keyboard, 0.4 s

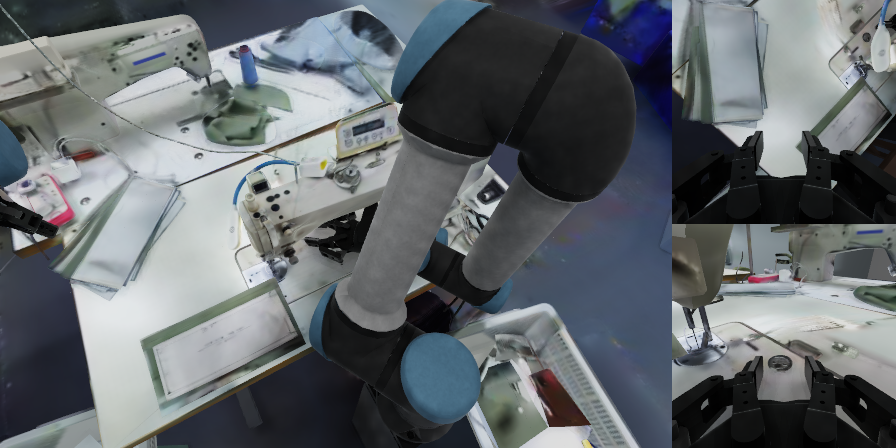R -49 788 475, -93 25 26, 27 0 96, 41. L -477 520 323, 26 95 16, 94 -21 -28, 38. Camera 810, 0 85 53, 100 0 0

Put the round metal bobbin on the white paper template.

R> a4 L> x1
